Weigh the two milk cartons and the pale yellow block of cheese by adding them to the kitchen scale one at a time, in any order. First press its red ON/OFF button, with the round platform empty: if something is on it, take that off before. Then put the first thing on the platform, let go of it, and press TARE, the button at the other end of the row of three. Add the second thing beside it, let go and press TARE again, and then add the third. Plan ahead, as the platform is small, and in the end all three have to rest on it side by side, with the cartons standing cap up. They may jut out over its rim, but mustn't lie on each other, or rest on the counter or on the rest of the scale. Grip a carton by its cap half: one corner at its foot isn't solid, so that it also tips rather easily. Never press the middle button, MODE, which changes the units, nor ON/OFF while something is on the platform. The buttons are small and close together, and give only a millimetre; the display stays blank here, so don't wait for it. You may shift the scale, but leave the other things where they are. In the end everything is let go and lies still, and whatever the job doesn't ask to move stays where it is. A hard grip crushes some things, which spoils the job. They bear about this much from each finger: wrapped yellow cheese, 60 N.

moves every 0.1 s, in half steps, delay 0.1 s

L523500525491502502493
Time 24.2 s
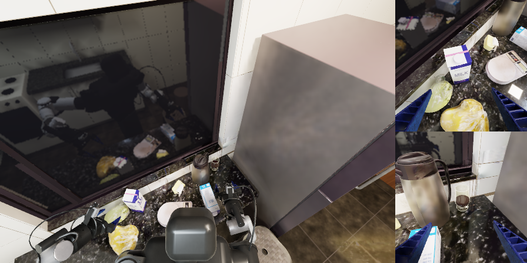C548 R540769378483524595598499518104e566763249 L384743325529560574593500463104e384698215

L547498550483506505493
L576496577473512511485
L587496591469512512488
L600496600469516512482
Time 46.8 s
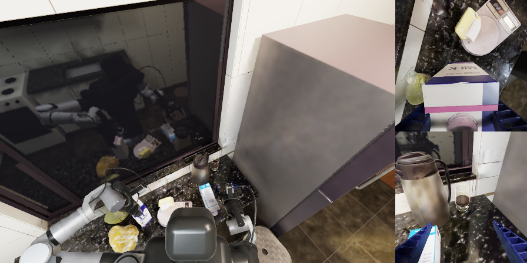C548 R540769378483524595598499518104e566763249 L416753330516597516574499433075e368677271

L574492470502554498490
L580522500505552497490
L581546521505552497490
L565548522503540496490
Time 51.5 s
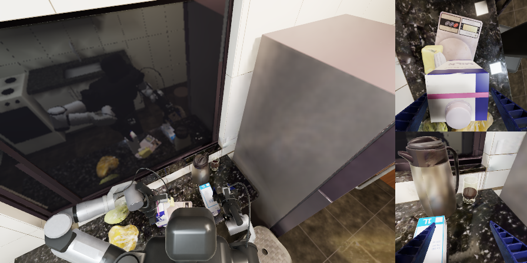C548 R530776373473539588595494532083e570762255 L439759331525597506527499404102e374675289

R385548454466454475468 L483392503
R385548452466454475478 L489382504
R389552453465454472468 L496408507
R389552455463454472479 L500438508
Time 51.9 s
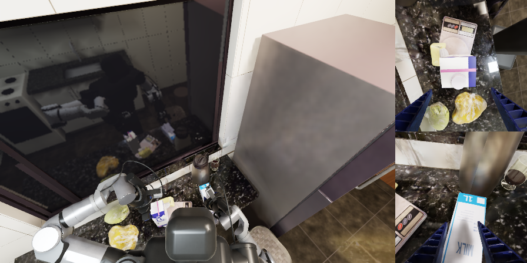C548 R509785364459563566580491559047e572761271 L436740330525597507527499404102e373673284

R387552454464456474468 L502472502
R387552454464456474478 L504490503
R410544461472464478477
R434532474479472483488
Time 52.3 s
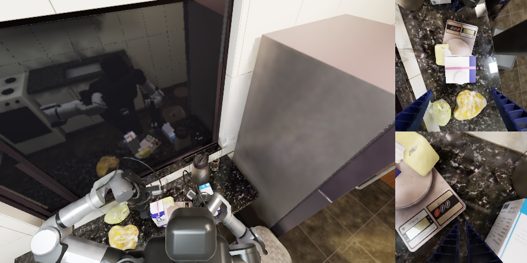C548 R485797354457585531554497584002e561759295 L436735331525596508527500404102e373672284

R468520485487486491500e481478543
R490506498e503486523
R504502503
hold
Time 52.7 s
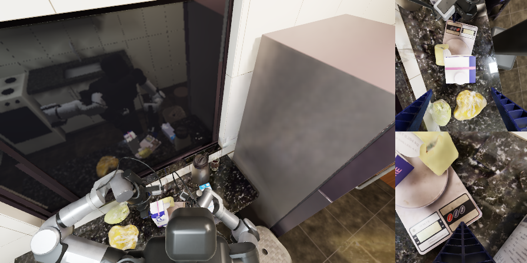C548 R481799352459588523549500587000e556756302 L436735331525596507527500404102e373672284

hold
R488518508
R479534514
R480542510
R484540509e498494510
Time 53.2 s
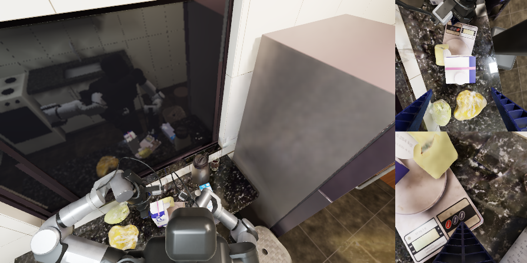C548 R478805354459588523549500587000e555756303 L437735331525596507527500404102e373672284

R491528504e506492511
R502518502
R502508500
R502506498
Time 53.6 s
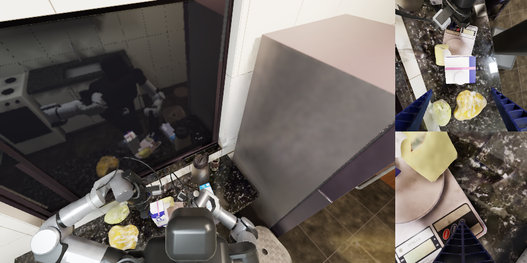C548 R476808355458588524549500587000e555756304 L437735331525596507527500404102e373672284

R505504497
R505504497
R505504497
R505504497
R502504498
R502504498
R502504498
R502504498
R502504498
R502504498
R502504498
R507486495
R511468494
R533448497498514498517
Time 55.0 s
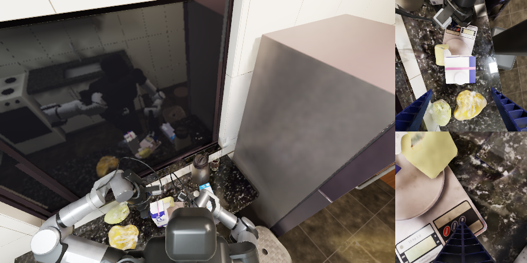C548 R478807353459589523549500587000e556755304 L437735331525596507527500404102e373672284

R555438503496528497517
R567448504495532495532e534480513
R567460502493534494521e538476516
R569462504495534493531
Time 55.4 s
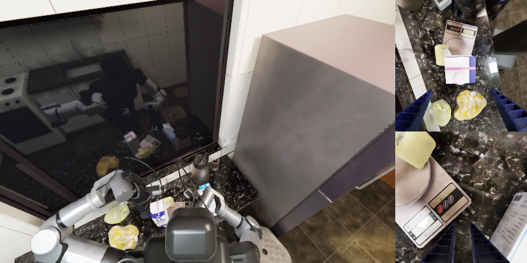C548 R493798352470592525568502573034e561753305 L437735331525596507527500404102e373672284

R567460504495536495521
R567462504495536495531
R569464502493536494521e541464521
R569466502493536494530e552452525
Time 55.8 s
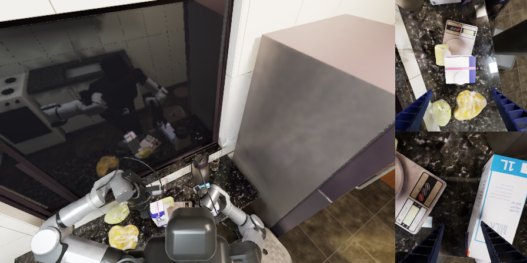C548 R508792351482595526585502552073e567748307 L437735331525596507527500404102e373672284

R570462506495534493520
R551470502495526495521
R538476506498520498511e534458515
R516486503500510500506
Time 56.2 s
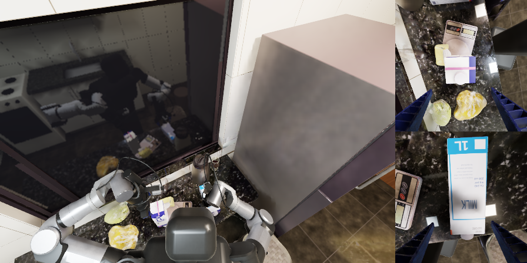C548 R520787352492597524594500533101e575741311 L437735331525596507527500404102e373672284

R501492504
R493494503
R493496503
R493496503
R493496503
R495496503
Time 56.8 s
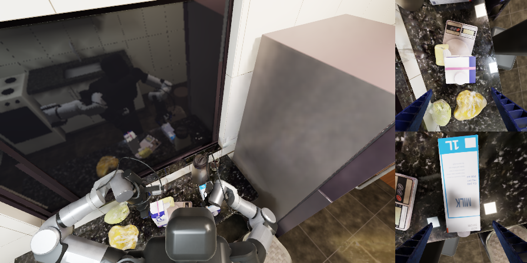C548 R520786352492597524595500532102e577738311 L437735331525596507527500404102e373672284

R496496501
hold
hold
hold
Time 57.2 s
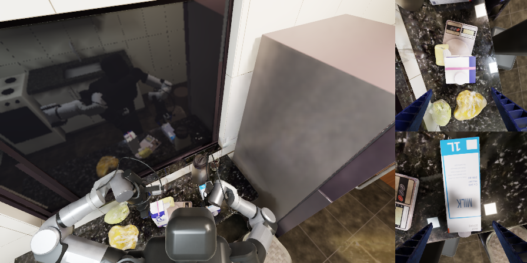C548 R520786352492597525595500532102e577738311 L437735331525596507527500404102e373672284

hold
R500520508502496500500
R501540515502494500500
R503572515e513496495
R500588520498498498500e509496498
R502588521
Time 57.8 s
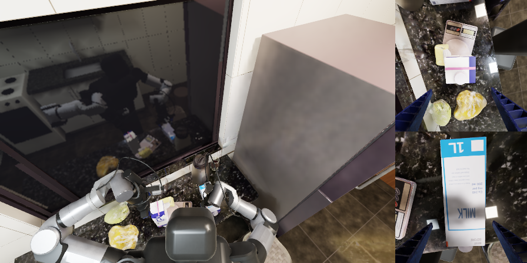C548 R519797356490596526593500536102e578739310 L437735331525596507527500404102e373672284

R498584518
R500564508
R504542503
R502520502500500500460
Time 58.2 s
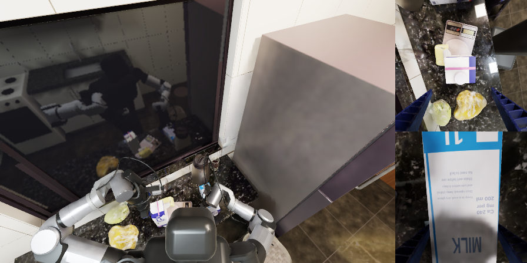C548 R518809360490596526593500536102e576741309 L437735331525596507527500404102e373672284

R502510498498500500460
R505504497498500498467
R503504496498500498480
R503504496500500500480
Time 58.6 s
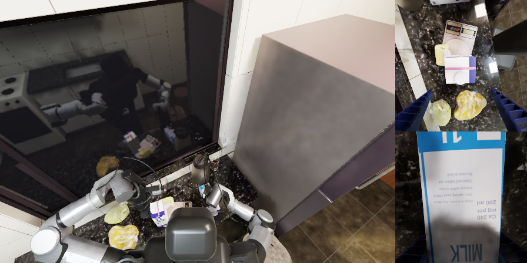C548 R518810360490596526593500536076e576742309 L437735331525596507527500404102e373672284

R503504496500500500481
R503504496
R503502496
R503502496
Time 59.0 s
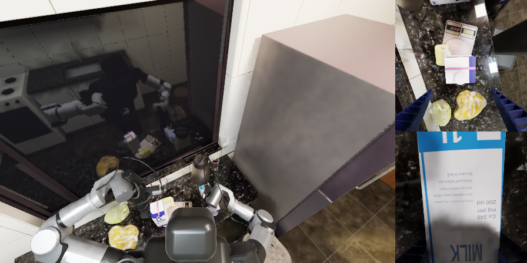C548 R518810360490596526593500536075e576742309 L437735331525596507527500404102e373672284

R502502498
R502502498
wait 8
R500478498
R501456496
R480434490493514515490
R455420491490528531490
R444428486488532538490
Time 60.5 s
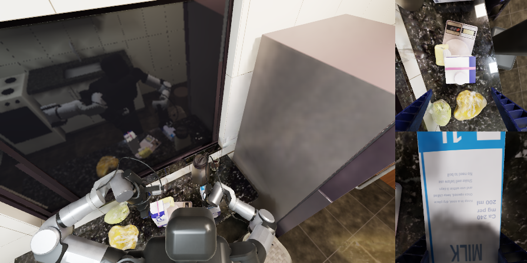C548 R516801354485597519596510525075e577741309 L437735331525596507527500404102e373672284

R445444479484532538490e516494493
R444448476482534537490e516494493
R447446481483534535490
R445446479480532537490
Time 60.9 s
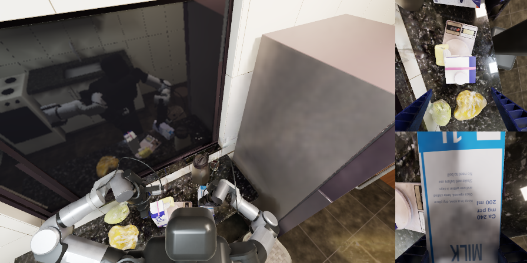C548 R506793347466593510594535497075e579741307 L437735331525596507527500404102e373672284

R444446474476532536490
R444446476474530536490
R444446476473530533490
R444446474469530532490
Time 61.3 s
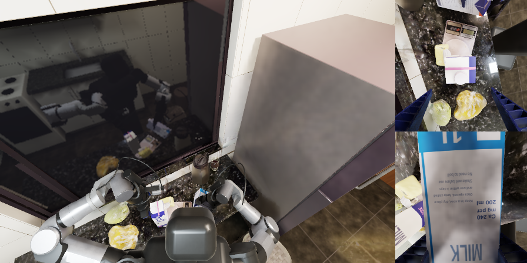C548 R497786341449586501582549471075e579745303 L437735331525596507527500404102e373672284

R442444474469528532490e495516483
R444446474467526532490e493518484
R446446473465524530490
R444448474461524529490
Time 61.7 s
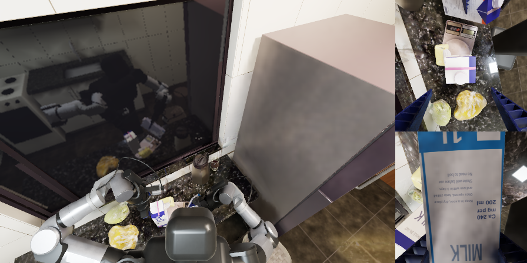C548 R487778333433574492563552442075e577749299 L437735331525596507527500404102e373672284

R444448476461522529490
R444454486460520526490
R442462496458520526490
R438470512456518526490
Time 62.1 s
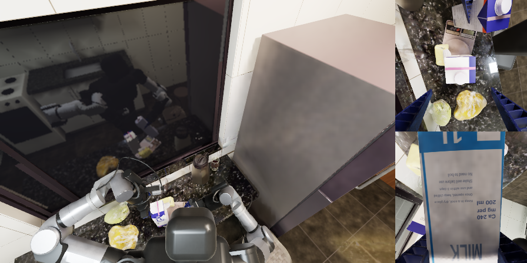C548 R475771328419555482543537417075e571755295 L437735331525596507527500404102e373672284

R437478520454514523490
R436486532452514523490
R433486537452512523490
R446488534461510519490
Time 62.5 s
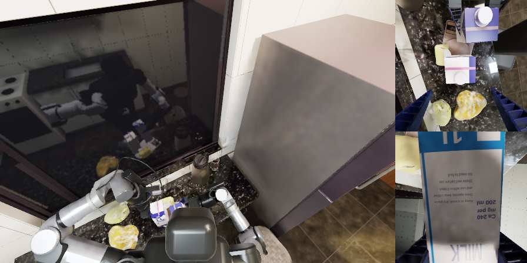C548 R465770331411538475532514406075e563758295 L437735331525596507527500404102e373672284

R457486528472508515490
R476484518486504509490
R488480510497502505490
R494478507
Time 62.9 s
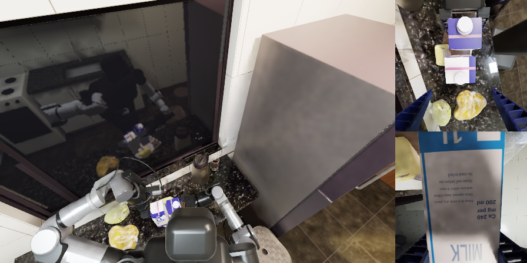C548 R458771334408528473528498404075e556759297 L437735331525596507527500404102e373672284

R495478505503500507490
R494480507
R494480507
R497486505
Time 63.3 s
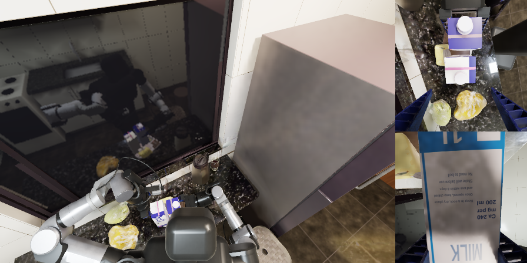C548 R458770334408527473528499404075e556759298 L437735331525596507527500404102e373672284

R497490504
R498492502
R500496502
hold
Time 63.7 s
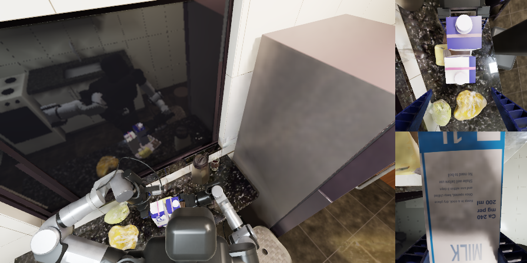C548 R458769335407526473528500404075e555759298 L437735331525596507527500404102e373672284

hold
hold
R493506505
R486512507
R482520509
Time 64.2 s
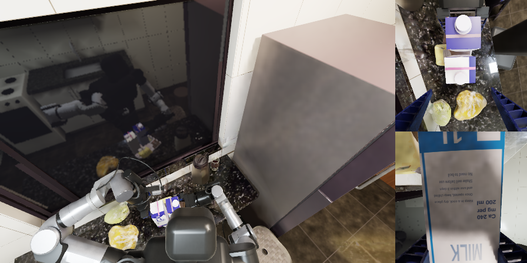C548 R456769336407525473528500404075e555759299 L437735331525596507527500404102e373672284

R482528509e497490516
R491524506e507490516
R500516500
R503510496
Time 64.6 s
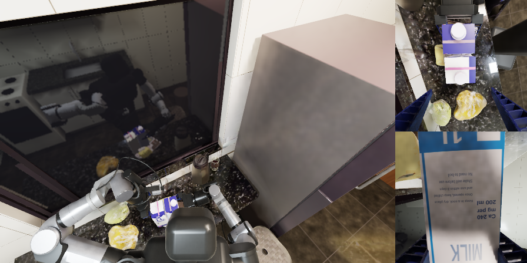C548 R454773337407526474528500404075e554758301 L437735331525596507527500404102e373672284

R500504498
R500504498
R500504498
R502504498
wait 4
R500502500500500498528
R500500500500500500528
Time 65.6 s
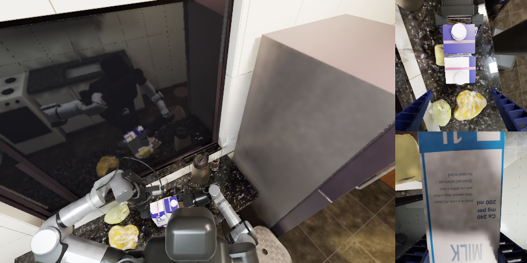C548 R454773337407526473528500404081e554758301 L437735331525596507527500404102e373672284

R500502500500500498521
R502512500
R502510500
R502506500
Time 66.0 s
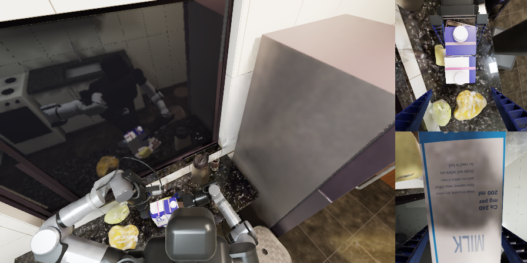C548 R454772337407526473528500404102e554758301 L437735331525596507527500404102e373672284

R502504500
R522498504
R543490511
R569480522
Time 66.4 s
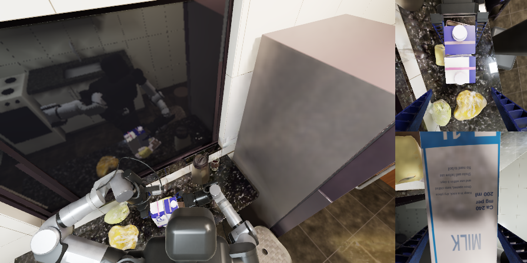C548 R457773338407527473528500404102e556757301 L437735331525596507527500404102e373672284

R583476525
R588464528
R586454528
R550478516
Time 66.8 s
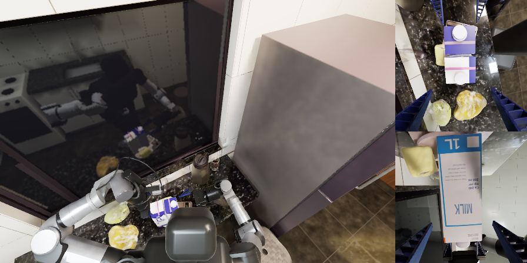C548 R473767342407526473528499404102e564754302 L437735331525596507527500404102e373672284

R513508507
R498514500
R500506498
hold
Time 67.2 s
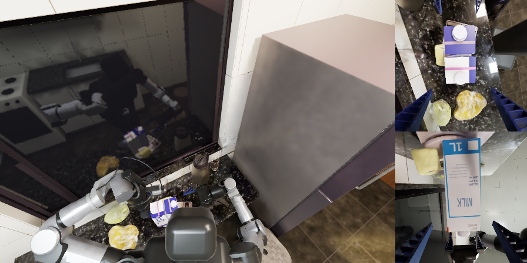C548 R477766344407527474527500404102e566753303 L437735331525596507527500404102e373672284

hold
hold
hold
hold
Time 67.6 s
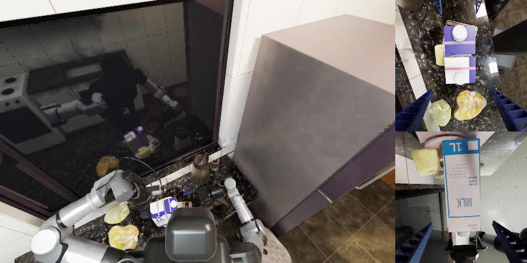C548 R477767344407527473528500404102e566753303 L437735331525596507527500404102e373672284

hold
hold
hold
hold
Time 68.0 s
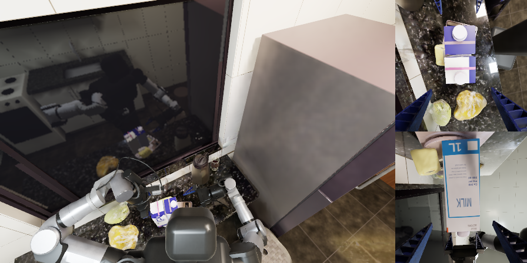C548 R477767344407527473528500404102e566753303 L437735331525596507527500404102e373672284

hold
hold
hold
hold
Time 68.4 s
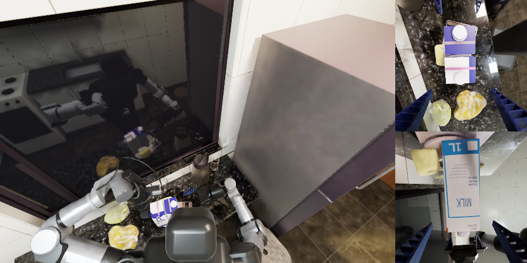C548 R477767344407527473528500404102e566753303 L437735331525596507527500404102e373672284

done
